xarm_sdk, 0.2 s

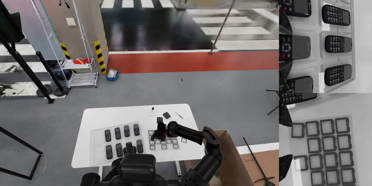R 394 -177 109, 4 0 -100, -9 -100 -1, 59. L 378 70 15, 70 9 -70, 14 -99 1, 54. Camera -55 1 1279, 65 -2 -76, -3 -100 1
right.set_servo_cartesian([394.1, -177.1, 108.7, -179.7, -2.5, -5.1])
right.set_gripper_position(534)
left.set_servo_cartesian([377.8, 69.8, 15.4, 179.4, -45.3, 8.4])
left.set_gripper_position(484)

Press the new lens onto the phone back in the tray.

right.set_servo_cartesian([394.0, -177.3, 108.7, -179.6, -2.5, -5.1])
right.set_gripper_position(548)
left.set_servo_cartesian([377.2, 69.3, 14.2, 179.4, -45.3, 8.7])
left.set_gripper_position(619)
